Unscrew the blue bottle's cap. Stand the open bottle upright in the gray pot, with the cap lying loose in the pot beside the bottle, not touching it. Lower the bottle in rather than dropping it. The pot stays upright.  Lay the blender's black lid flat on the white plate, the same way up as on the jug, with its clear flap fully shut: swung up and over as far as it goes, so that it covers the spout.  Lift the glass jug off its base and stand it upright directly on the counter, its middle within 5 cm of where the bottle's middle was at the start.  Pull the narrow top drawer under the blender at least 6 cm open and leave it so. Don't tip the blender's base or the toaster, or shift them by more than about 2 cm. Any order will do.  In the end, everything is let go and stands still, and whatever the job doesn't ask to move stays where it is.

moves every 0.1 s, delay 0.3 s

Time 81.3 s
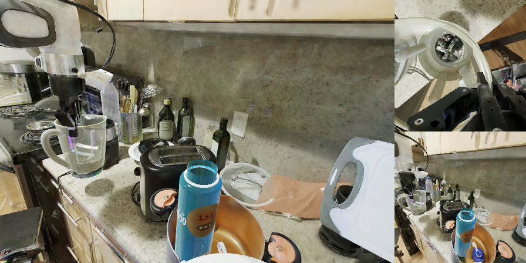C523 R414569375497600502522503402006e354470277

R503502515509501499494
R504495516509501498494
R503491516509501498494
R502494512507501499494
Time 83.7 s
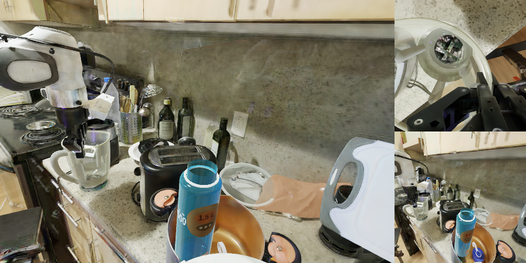C523 R415587378498600510521510403012e358469282

R502496499
R502496499
R502496499
R502496499
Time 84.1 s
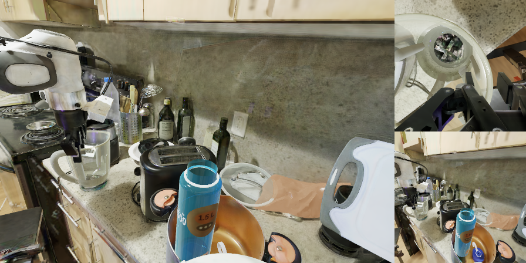C523 R414588378498599510522510403035e358469282

R501496499
R501497499
R501498499
hold
R500491498
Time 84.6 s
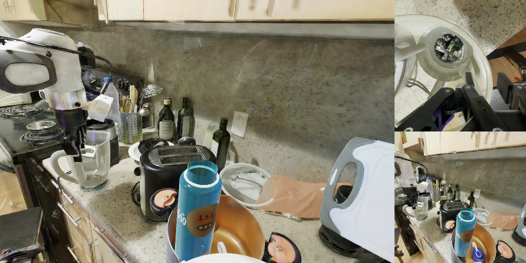C523 R414587378498599510522511403035e357469282

R500483497
R499463495
R499447493
R488448496500499499500
R477455499500498497500
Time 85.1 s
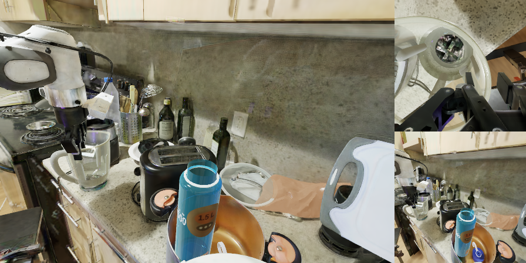C523 R415585378498599511522511403035e356469280

R451475506500495494500
R429491513500494493500
R411501518501493492495
R405506518501493492495
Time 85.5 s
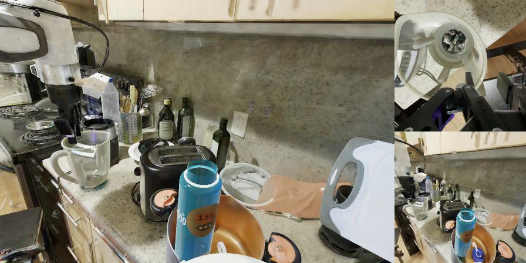C523 R412570378499599512524512404035e351471274

R409507517503494491495
R414507517504495491500
R428507516504496493500e500503490
R439507515504497494500e503500496
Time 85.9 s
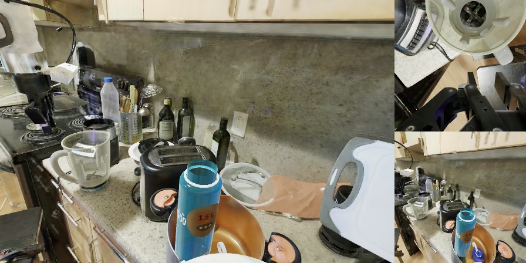C523 R387568384504599512535510407030e345474267

R458505513504499496500
R471504512503500497500
R484503511503501498500
R491502510
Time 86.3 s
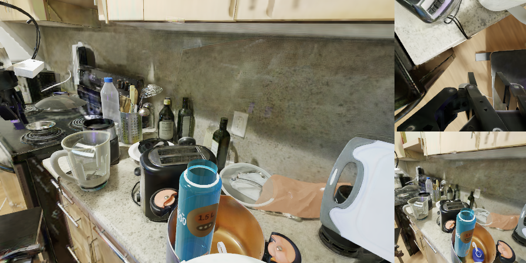C523 R365569388510598514542509410030e344476263

R494503509
R495503508
R495503508
R495503507
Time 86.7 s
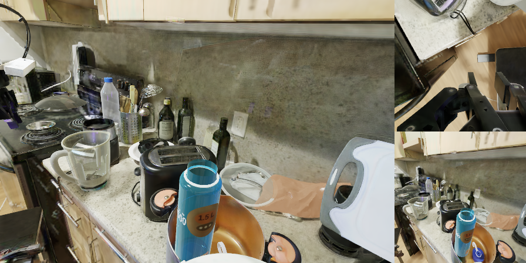C523 R360569389512598516543509410030e343476263

R495503506
R497503504
R498501503
hold
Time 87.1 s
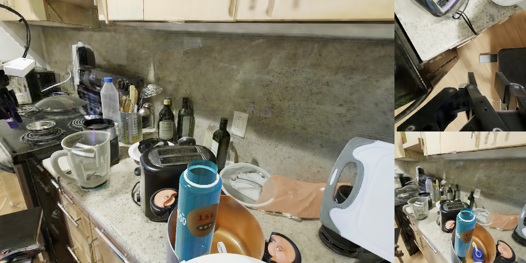C523 R360570390512598517542510410030e344476263

hold
hold
hold
hold
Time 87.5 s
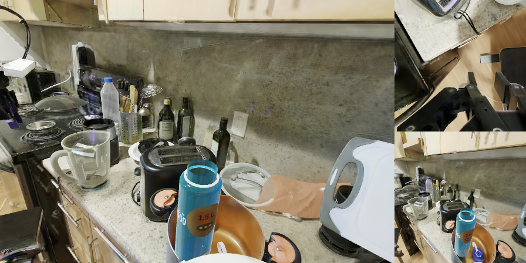C523 R359570391513598517542510410030e345475264

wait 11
R502501498499499499500e500500500
R504503497498498498500e501499502
R506508496496496496500e503497505
R509513494494493493500e506495509
R511520491492491491500e509493514
R512526489489488489500e512491519
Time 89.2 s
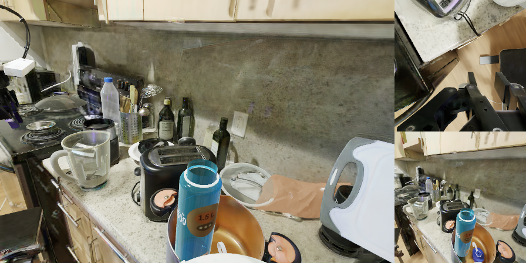C523 R360570391514598517543510410030e345475265

R513530488487485487500e514490523
R514533489486482485500e516489527
R514535489485480484500e517489531
R514536491484478483500e518489534
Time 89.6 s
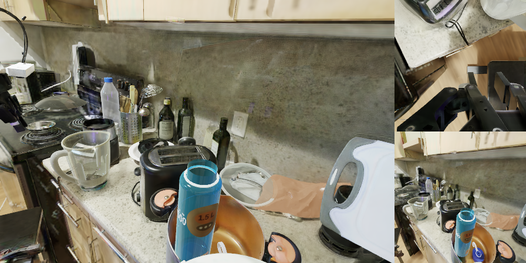C523 R364574389524596513551499414030e346474267

R513536493484475482500e518490537
R512537495484473481500e518491540
R510537498484471481500e518492542
R506538500484469482500e518494544
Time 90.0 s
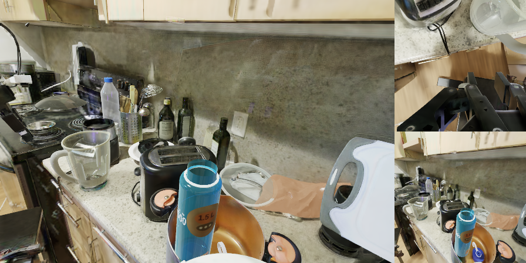C523 R370581387540591507565477428030e350471274

R502538503484468482500e517496546
R498539505484467483500e516498547
R494540507485466484500e515500548
R489541507486465485500e513502548
